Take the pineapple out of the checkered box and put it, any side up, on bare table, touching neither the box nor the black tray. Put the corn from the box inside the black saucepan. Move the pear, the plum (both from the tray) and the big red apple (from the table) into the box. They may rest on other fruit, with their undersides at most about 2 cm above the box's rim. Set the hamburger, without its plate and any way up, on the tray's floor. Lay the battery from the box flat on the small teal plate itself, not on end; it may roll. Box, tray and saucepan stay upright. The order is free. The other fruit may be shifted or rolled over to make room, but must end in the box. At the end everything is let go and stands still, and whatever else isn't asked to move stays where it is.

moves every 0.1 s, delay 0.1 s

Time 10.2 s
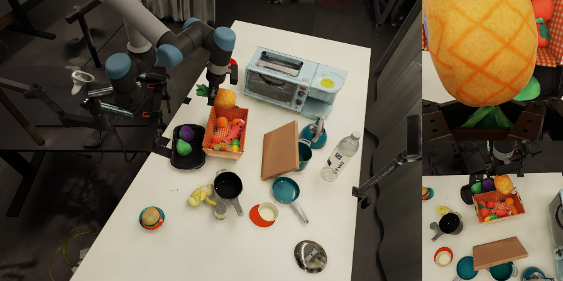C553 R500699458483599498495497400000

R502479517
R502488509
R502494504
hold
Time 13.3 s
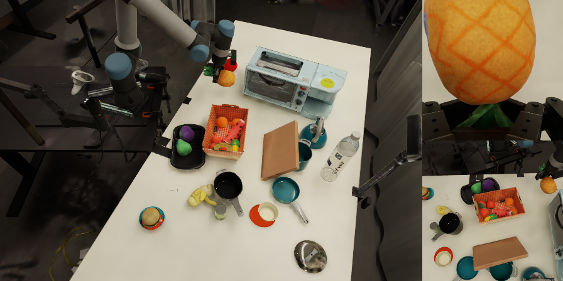C553 R504740530483599498495497400000

R495508515
R498504508
R499502505
R500501504
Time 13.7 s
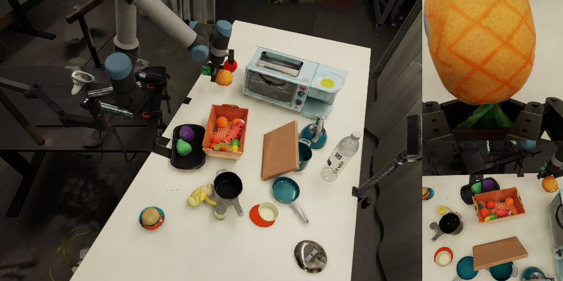C553 R503742533483599498495497400000

R500500503
hold
hold
hold
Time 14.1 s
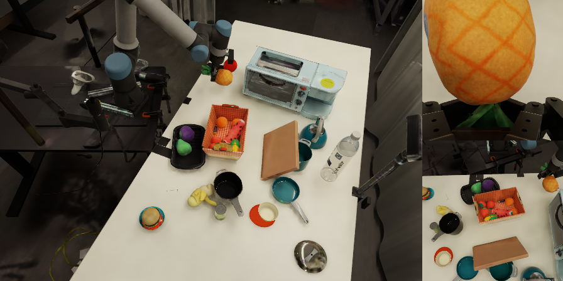C553 R503742534483599498495497400000

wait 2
R499511499
R495533498
R493544498
R493539498
R494528498
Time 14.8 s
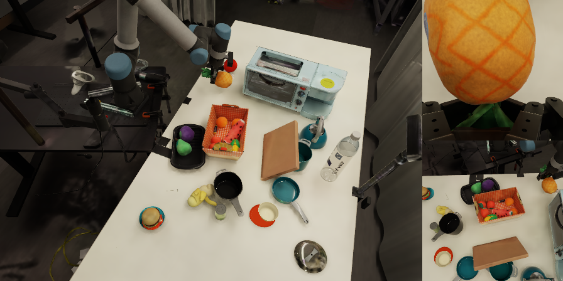C553 R502749534483599498495497400000

R496516498
R498508498
R499504498
R499502499
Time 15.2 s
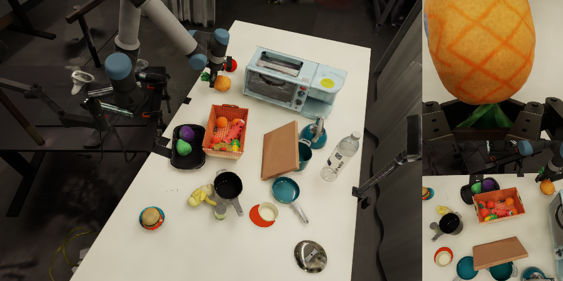C553 R501753534483599498495497400000

hold
hold
hold
R500499500500500500540
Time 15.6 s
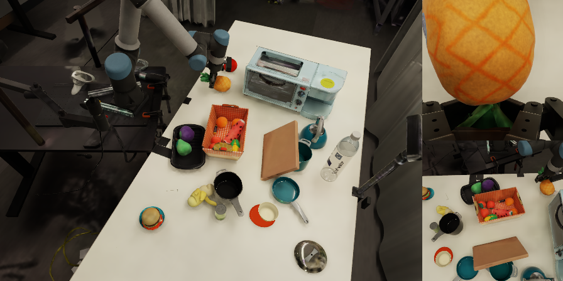C553 R501753534483599498495497400000

R500498500500500500540
R501498500500500500540
R501498500500500500540
R501498500500500500540
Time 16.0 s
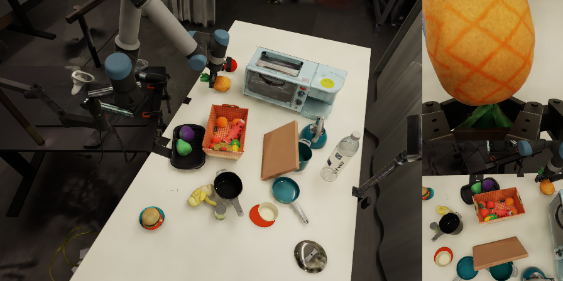C553 R500753534483598498495497400027

R502498500500500500540
R502498500500500500530
R502499500500500500530
R502499500500500500520
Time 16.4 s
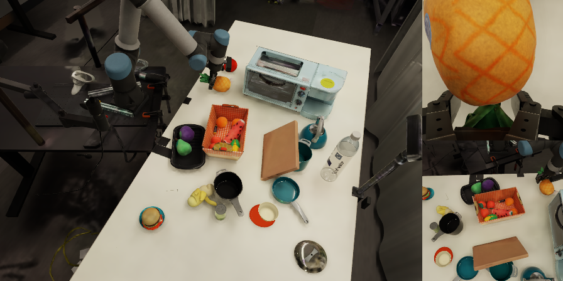C553 R500753534483598498495497400064

R501499500500500500506
R504479500
R507459501
R510440497500501499500
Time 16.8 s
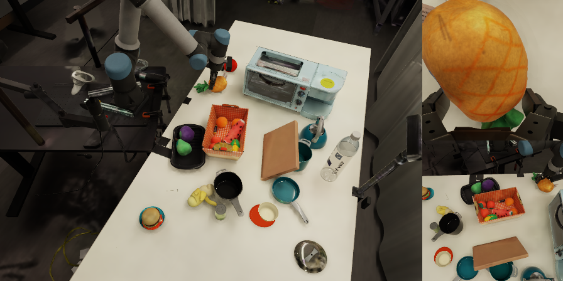C553 R501750534483598498495497400070

R513427494
R514424481501508496500
R514425470502515494500
R514428459503520492482
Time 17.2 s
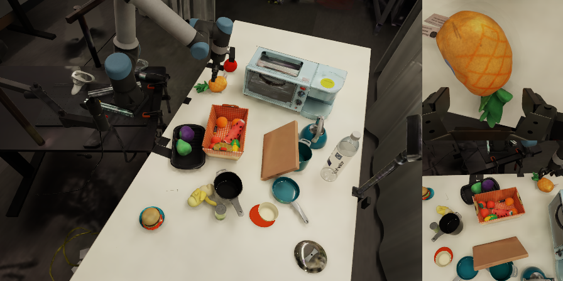C553 R505733531484599499492498400070

R514430452504524491482
R510448461503519493482
R507465473503514495490
R503480484502508497494
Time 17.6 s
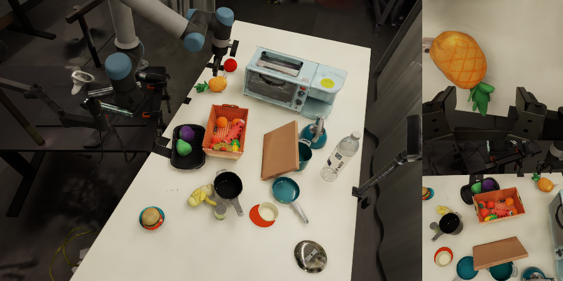C553 R508718521491600504474501403052

R502491493501504499500
R501496497
hold
hold
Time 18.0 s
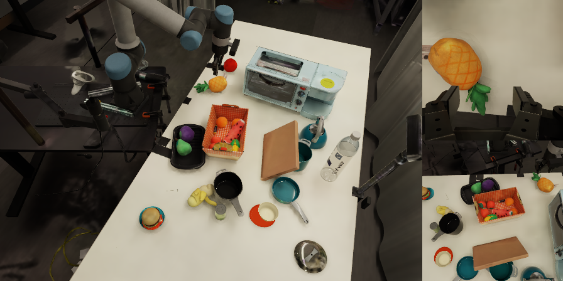C553 R508716519492600505471502404052

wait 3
R502503496501503499500
R510507482502511496500
R519514460503523492500
R528521433505537488500
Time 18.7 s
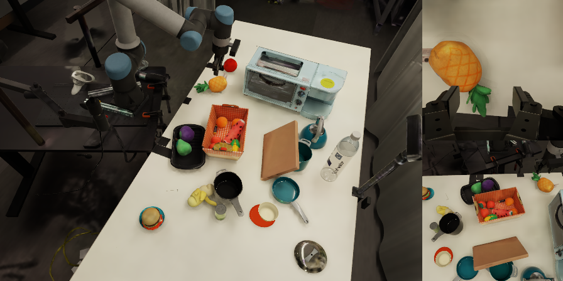C553 R510716517495600506466504406052

R533527406507550484500
R532530380509560480500
R523525401508549484500
R515523387509554481500
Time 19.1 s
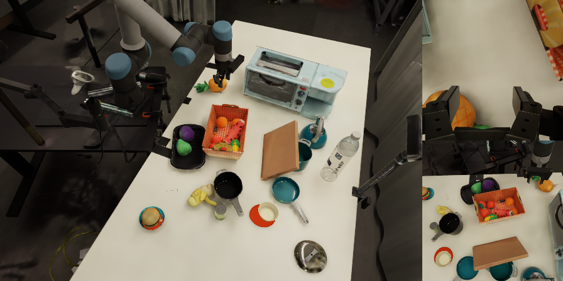C553 R519722494512599511432516428052

R504520377509556480500
R493518365510561477500
R490514392507548482500
R481511393507547481500
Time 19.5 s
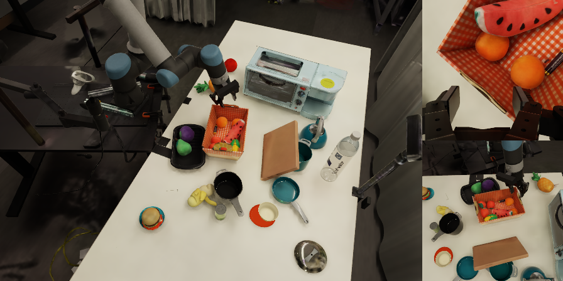C553 R521726465534594507412534467052

R474508402506543482500
R471505411506539484500
R473504430505532487500
R480503453504521491500
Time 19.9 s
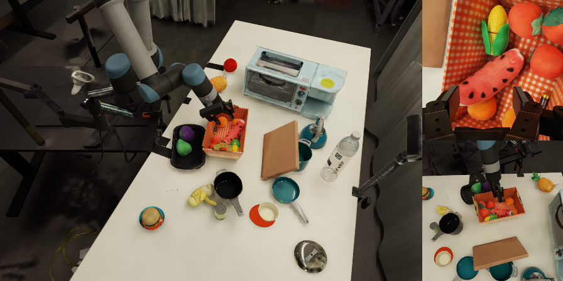C553 R516727442548588497412548499052

R486503473502513495500
R492503487501507497500
R495504495501503499500
R497504499
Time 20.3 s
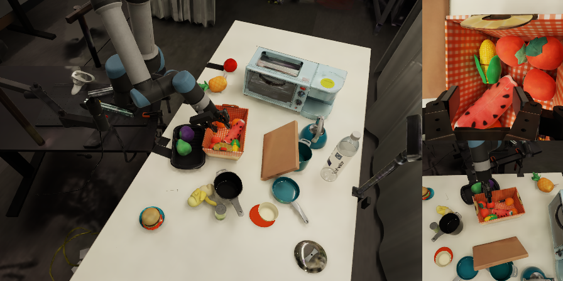C553 R513727435551586493415552509052

R498504501
R498503502
R499503502
R500502501
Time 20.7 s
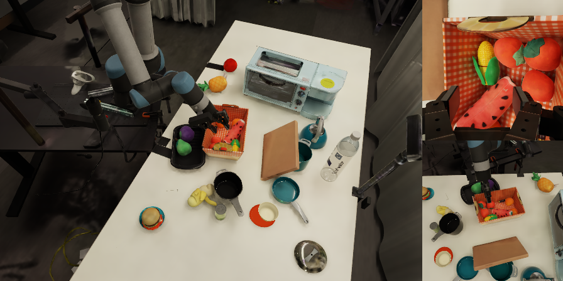C553 R512727435551586494415552510052

R500501501
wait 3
R506506498
R519523494500498500500
R535548491500497500500
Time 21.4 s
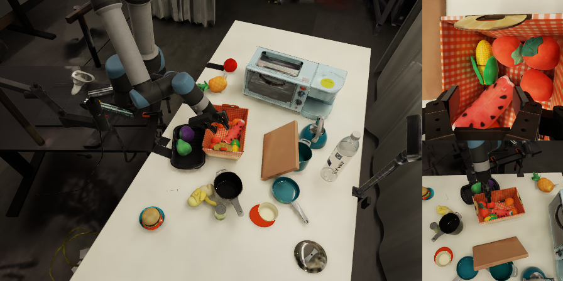C553 R513729435551586494415551510052

R548571491499496500500
R552585494499495500500
R545579497499496500500
R532558499
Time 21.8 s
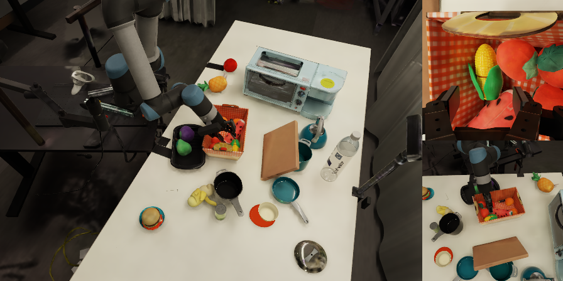C553 R523746434551586496414551507052

R520537500
R511519500
R506509499
R503504499
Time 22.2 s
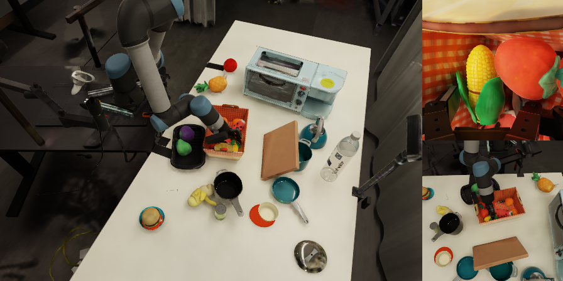C553 R528754434551586496414551506052

R502501499
hold
hold
hold
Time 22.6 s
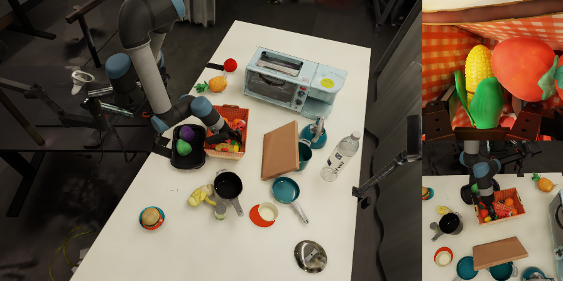C553 R528755434551586496414551506052

hold
R501500499500500500460
R501500499500500500460
R501500499500500500460
hold
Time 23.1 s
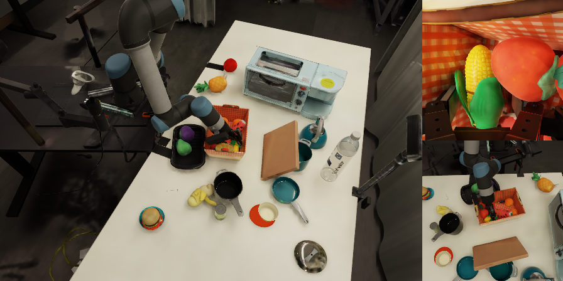C553 R528755434551586496414552505042

R500498500500500500460
R499497500500500500460
R499497500500500500460
R499497500500500500460
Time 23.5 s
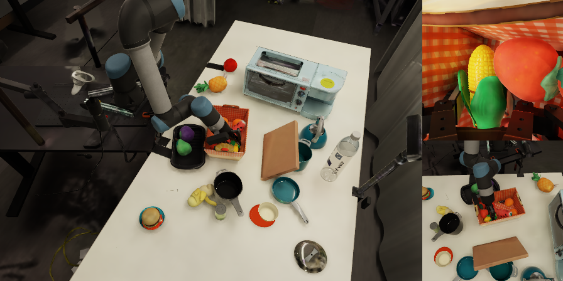C553 R528755434551586496414551505041

R499497500
R499498500
R499498500
R500498500
R489480501
R479462501
R474444502500497502490
R473431502499494505490
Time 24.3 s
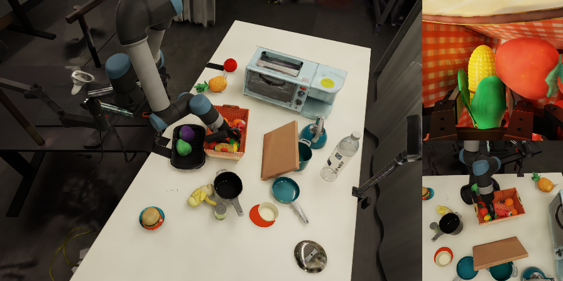C553 R526749434551586496414551505041

R480423502498488509490
R486418502497484512490
R491415501496481514490
R495413500495479516490
